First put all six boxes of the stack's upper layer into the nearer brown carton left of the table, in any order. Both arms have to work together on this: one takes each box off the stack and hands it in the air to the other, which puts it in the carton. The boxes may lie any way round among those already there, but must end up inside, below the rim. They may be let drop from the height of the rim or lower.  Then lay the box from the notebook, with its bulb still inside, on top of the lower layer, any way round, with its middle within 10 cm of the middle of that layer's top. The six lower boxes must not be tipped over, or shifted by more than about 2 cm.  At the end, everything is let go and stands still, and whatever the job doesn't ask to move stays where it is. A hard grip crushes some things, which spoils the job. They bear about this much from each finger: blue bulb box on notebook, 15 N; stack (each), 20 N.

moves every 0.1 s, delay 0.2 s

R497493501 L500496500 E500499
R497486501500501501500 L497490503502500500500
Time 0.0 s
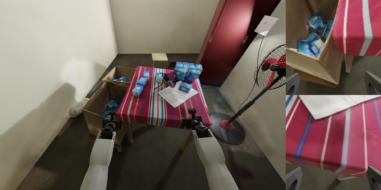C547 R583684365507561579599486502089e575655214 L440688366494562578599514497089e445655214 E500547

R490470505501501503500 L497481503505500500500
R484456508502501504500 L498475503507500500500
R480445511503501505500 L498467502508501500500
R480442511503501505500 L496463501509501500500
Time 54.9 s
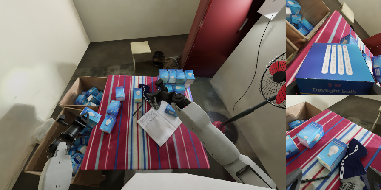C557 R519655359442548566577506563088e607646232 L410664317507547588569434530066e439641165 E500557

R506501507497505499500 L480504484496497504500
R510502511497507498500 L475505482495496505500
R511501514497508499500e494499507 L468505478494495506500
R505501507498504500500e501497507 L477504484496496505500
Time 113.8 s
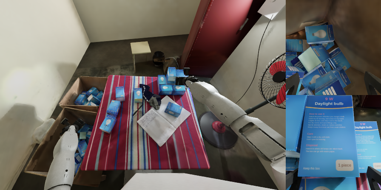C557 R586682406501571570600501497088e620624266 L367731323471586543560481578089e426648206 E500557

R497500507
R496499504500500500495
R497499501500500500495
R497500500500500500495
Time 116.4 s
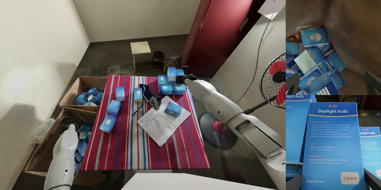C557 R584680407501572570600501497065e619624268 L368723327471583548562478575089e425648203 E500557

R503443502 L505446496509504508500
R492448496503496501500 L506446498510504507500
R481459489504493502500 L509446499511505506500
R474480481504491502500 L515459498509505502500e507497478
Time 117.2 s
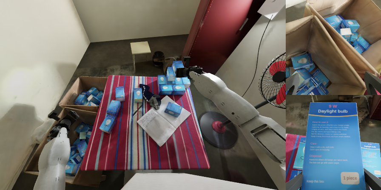C557 R571656400488567573599504513065e627621264 L375685327469563572573467560089e426645185 E500557

R479496484504493502500e511495493 L528491499505505494500
R472495480505491503500e512496492 L536488499506506492500
R481498485503493501500 L524493499504504495500
R482498486503494501500 L524494499504505495500
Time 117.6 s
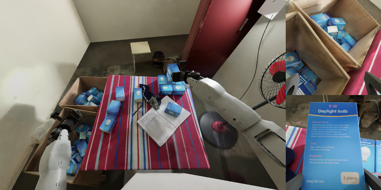C557 R562656393478563574597506523065e630621260 L385680328478559578574458552089e428645181 E500557

R476497483504492502500 L529491500505506494500
R470497478504490503500 L536488499506507492500e514500489
R481499485502493501500 L526493498504504494500e513501493
R481501484502494501500 L525494498504503494500
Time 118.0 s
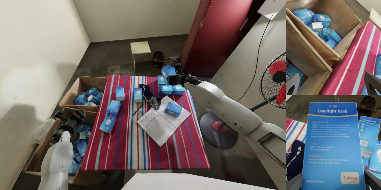C557 R552655387469559575594507534065e632621258 L396676328490554583575449543089e431644178 E500557

R476498482504492502500 L530490500505505494500
R470496479505490503500 L535488500507507493500
R481498486503494502500e499504494 L523491500505505495500
R481500485502494502500e498505493 L523494498504504495500
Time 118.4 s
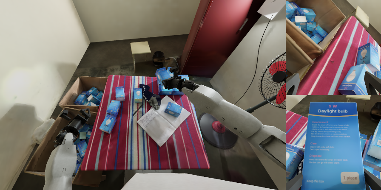C557 R542655381459554573589507545065e633622256 L408672329501548588573440533089e434645176 E500557

R475500481503492502500 L528490499505505493500
R468498477504490503500 L536487500506507492500
R477497484502493502500 L525492499504504495500
R478497486502493502500 L523492499504504495500e512501497
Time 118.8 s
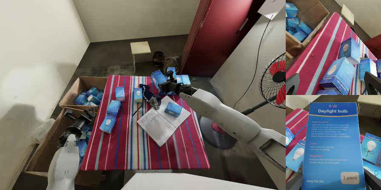C557 R533656373450551570584507554065e632623254 L419668329511541590569431523089e437645174 E500557

R475497483504492502500 L529490500505505493500
R470496480505490503500 L534487501506506492500
R476497484503493502500 L525492500504504495500
R478497486502494502500e493506497 L523491500504504495500
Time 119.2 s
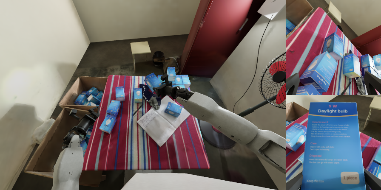C557 R524656367441546566577507563065e632624253 L430663329521533592564425513089e440645173 E500557

R474496483504492502500e493507497 L528490500506506494500
R468496478504490503500 L534487500507507492500
R476498483502493503500 L524492499504504495500
R477499484502493502500 L521491499504503495500
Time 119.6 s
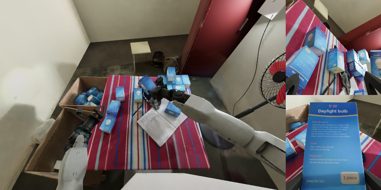C557 R514655361434542562570505572065e630626253 L442659330531524592559419501089e442645172 E500557

R474497483504492502500 L528489500505505494500
R469495480504490503500 L534487501506507492500
R476495485503493503500 L525491501505505494500
R480495488503495502500 L518492501504503496500e510502502
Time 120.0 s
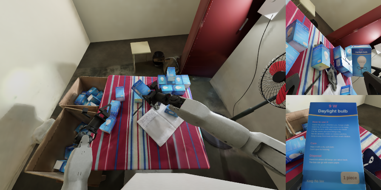C557 R504656353426539555561504579065e628627253 L453655329539515591552415492089e445646172 E500557

R482496488503495502500 L518492501504503496500e510502502
R482496488503494502500 L519492501504503496500
R484496489502495502500 L517493501503503496500
R487496492501496502500e493504499 L512494501502502497500
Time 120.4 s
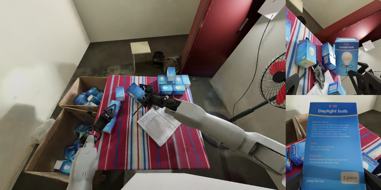C557 R496655348421535551555502584065e625629254 L460652329545508589545412485089e447646172 E500557

R490497495501497501500e494504498 L509495501502502498500
R492497496501498501500 L509496501
R492499494501498501500 L507497501501501498500
R493500495501498501500 L506497501502501498500
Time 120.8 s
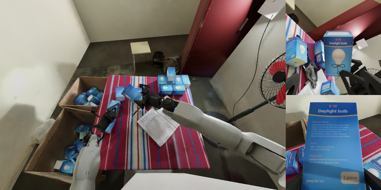C557 R492654346418533548551502586065e623630254 L465650329547504588542411481089e448646172 E500557

R493499495501497501500 L507496501
R493499495 L507497501501501498500
R496498497 L505498501
R498498498 L502499501
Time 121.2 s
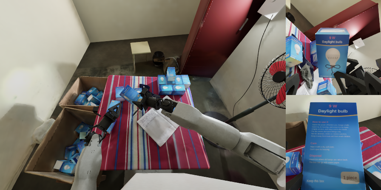C557 R490655344417532546548501588065e622630254 L467650329549502587540411479089e449647173 E500557

hold
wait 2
L503500508
L505500515
L509499526
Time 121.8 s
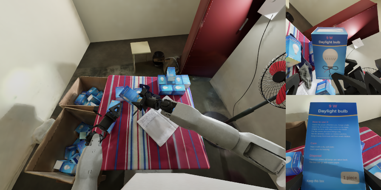C557 R489655343417532545548501588065e622631254 L468650330549501587540411479089e450648175 E500557

L510499531
L509499526
L508498521
L507499517
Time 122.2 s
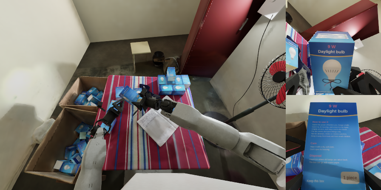C557 R489654343417531545548501588065e622631254 L472649340549500587539410478089e451650183 E500557

L507500515
L505500512
L503498510
L502499507
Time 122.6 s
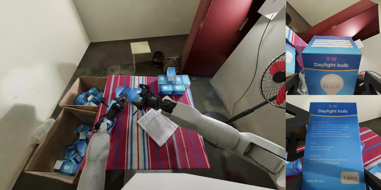C557 R489654343417531545548501588065e622631254 L475650345549500587539410478089e453652188 E500557

L503500505
L503501506
L503500507
L503500508
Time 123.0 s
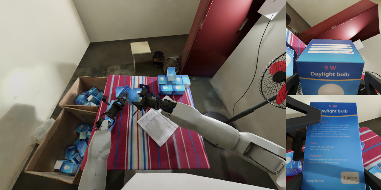C557 R489654343417531545548501588065e622631254 L476650347549500587539410478089e454653191 E500557

L502500505
L500500503500500500495
L499500501500500500495
L499500500500500500495
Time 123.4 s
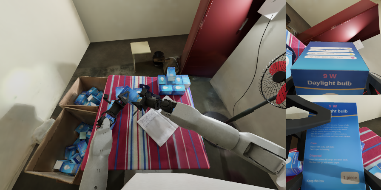C557 R489654343417531545548501588065e622631254 L477650349549500587539410478088e454653193 E500557

L499500500499500501495
L499500500500500501495
L499499500500500500495
L500499500500500500495
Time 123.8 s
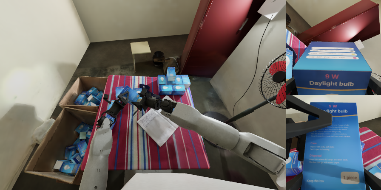C557 R489654343417531545548501588065e622631254 L477650350549500587539410479079e454653193 E500557

L500499500500500500495
L500499500500500500495
L500499500500500500495
L500499500500500500495
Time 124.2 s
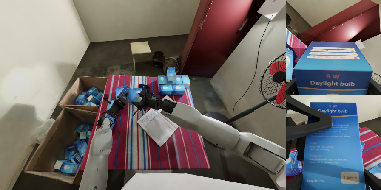C557 R489654343417531545548501588065e622631254 L477650350549501587539410479072e454653193 E500557

L500499500500500500495
hold
hold
hold
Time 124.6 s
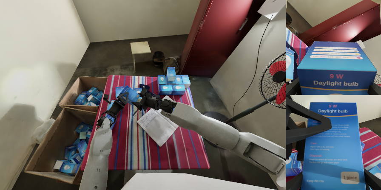C557 R489654343417531545548501588065e622631254 L477651350549501587539410479067e454653193 E500557

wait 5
R500500500500500500524 L500498500500500500495
R499499500500499500524 L500498500500500500508
R499499500500499500515
hold
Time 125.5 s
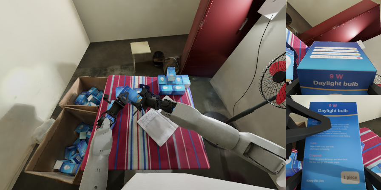C557 R489654343416531545548501588087e622630254 L477650350549501587539410479066e454653193 E500557

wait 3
R502498499 L496500502
R505497498 L491500505
R510496495 L482500509
R515494492 L473499513
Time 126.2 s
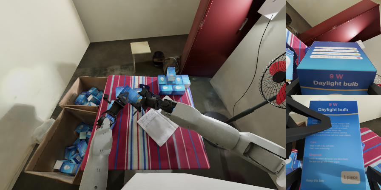C557 R489654343416531545548501588088e623630254 L477650350549501587539410479066e453653194 E500557

R521494491500501500500 L465500506498498502500
R524494491 L463502497497496504500
R518497494 L475501494498497503500
R515498499499503499500 L479504487496497504500
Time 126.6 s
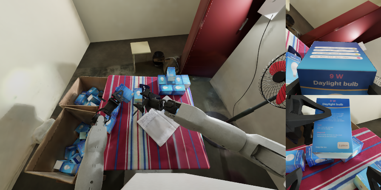C557 R495652340416531545548501588088e628628251 L464650354546503589541411481066e450653196 E500557

R515497503498504499500 L476508481494496505500
R516497502498504499500 L471507477494495506500
R512499502499503499500 L479505484496497504500
R513502506498504499500 L481505484496497503500
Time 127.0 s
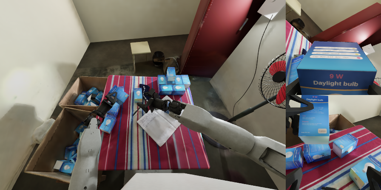C557 R501650340418532548551502586088e632626249 L454652348541511591548413489066e447652192 E500557

R514502509497505499500 L477506481495496504500e500495483
R517501513497507498500 L471505477495495506500
R513501509498505498500e500502494 L479505484496496504500
R513502509498505499500e499503494 L482508483495497504500
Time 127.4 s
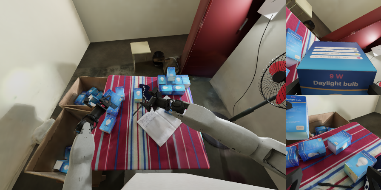C557 R506651344422535553557503582088e634626247 L444653342535518592554416497066e445650186 E500557

R513504510497506499500 L477507481495496505500
R515504513496507498500 L470505477495495506500
R510503509497505498500 L479505484496496504500
R512501511498506499500 L481507483495496504500
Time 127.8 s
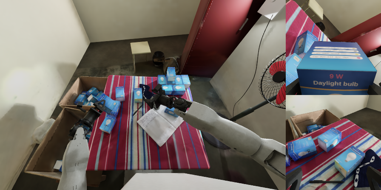C557 R512652348428538557564505577088e634626246 L435656336528526592559419505066e444648180 E500557

R514502513497507499500 L476506481495495506500
R516503515496507498500 L470505477495495507500
R510502510498505498500 L479505484496497504500
R510501510498505499500 L480507483495497504500
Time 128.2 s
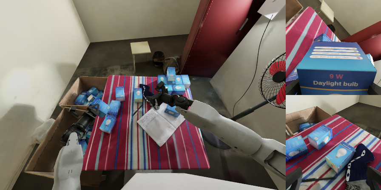C557 R518652354434542562570506571088e634626246 L426658329520533592564424513066e443646174 E500557

R512501512497506499500 L475506481495495505500
R516503515496508498500 L470506477494494506500e489488482
R511501511498505499500 L479504484496496505500e489490486
R509502509498505499500 L480506483495497505500
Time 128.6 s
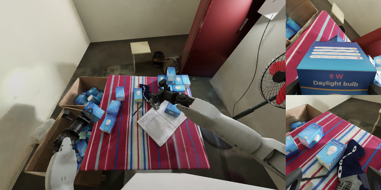C557 R523653359441545566577506564088e633626247 L416661323512541591567430523066e441644169 E500557

R513502512497506499500 L475504481495496505500
R515503515496507498500 L468505477494494506500
R511501511498505499500e494505499 L480504484496497504500
R510501510498505499500e493505498 L481507483496497504500
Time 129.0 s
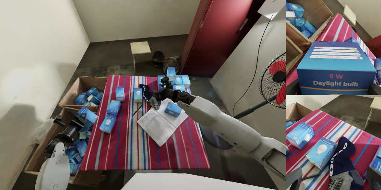C557 R528654364447549569581507558088e632627247 L406663316504547588570436531066e438641164 E500557

R512503511497507499500 L475506481495496505500
R514505513496507498500 L469507477494494507500
R509504508497504499500 L478505483495496505500
R510501511498505499500 L481505484495497504500
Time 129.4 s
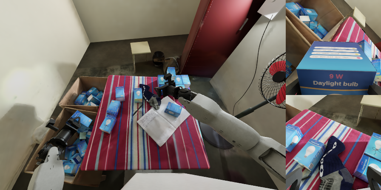C557 R533654369454552572586507550088e630628247 L396665309495552585572443539066e437639161 E500557

R513501513497507499500 L475505482495496505500
R516502516497508499500 L468506477494494506500
R509500510498505499500 L478505483496496504500
R510501510498505499500 L480506483496496504500
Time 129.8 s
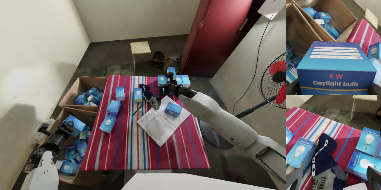C557 R539656373461555574590508542088e628629248 L387667303487557581573450547066e436637158 E500557

R512501513497506499500 L475506481495496505500
R515501516497507498500 L469506477494495507500
R510499511498505499500 L477504483495496505500
R509499511498505499500 L479506484495496504500e502498498
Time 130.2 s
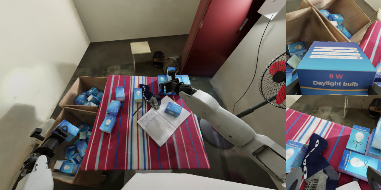C557 R544657378469559575594507534088e626630250 L378669296478560577574458553066e435635156 E500557

R513502514497507499500 L474508481495495505500e503499499
R516502517496508498500 L470508478494494506500
R518500519497509498500 L474518481493495503500
R518500520497509498500e494495514 L480527485493496501500
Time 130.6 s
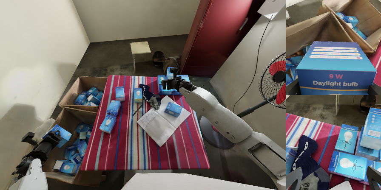C557 R550658383477562575597506525088e623630253 L368672290469564571573468560066e434634154 E500557

R514501515497507499500e497493513 L485526488494496501500
R514498516497506499500 L491528493495497500500e504506509
R516499516497507499500 L497531499496498498500e503508512
R516502516497508498500 L498535502496498497500
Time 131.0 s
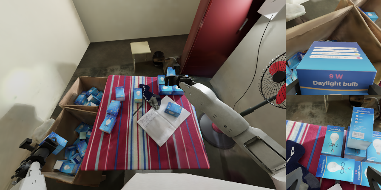C557 R557658390486565574599505514088e620630257 L361683283464570562570475567066e434634155 E500557

R507500510498505499500 L499524501497499498500
R506501510498504500500e499493511 L497523499496499498500
R510504512498505499500e500491513 L496528499496498498500
R517501518498507498500 L495535500495497497500
